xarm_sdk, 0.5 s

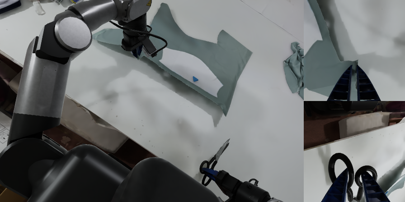R 241 -285 111, 5 52 -86, 14 84 52, 26. L 493 237 130, -7 -25 -97, -96 27 0, 9. Camera 113 88 877, 31 -3 -95, 54 -82 20
right.set_servo_cartesian([240.6, -285.2, 110.6, 148.8, -1.8, 171.9])
right.set_gripper_position(215)
left.set_servo_cartesian([493.0, 237.5, 130.3, -179.8, -15.1, -105.9])
left.set_gripper_position(78)

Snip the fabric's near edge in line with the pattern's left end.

right.set_servo_cartesian([181.7, -359.7, 64.5, 177.3, 0.3, 179.5])
right.set_gripper_position(0)
left.set_servo_cartesian([492.3, 236.9, 130.6, -179.8, -15.2, -107.1])
left.set_gripper_position(0)
